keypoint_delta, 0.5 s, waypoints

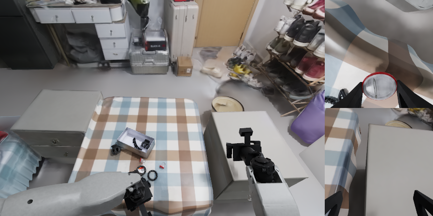R 354 642 378, 9 58 81, 99 -15 0, 90. L -86 782 177, 1 100 -2, -88 0 -47, 42. Base. Camera 830, 1 73 68, 100 -2 0

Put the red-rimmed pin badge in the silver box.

R500500500504499500495501500 L474454610536499521456499488
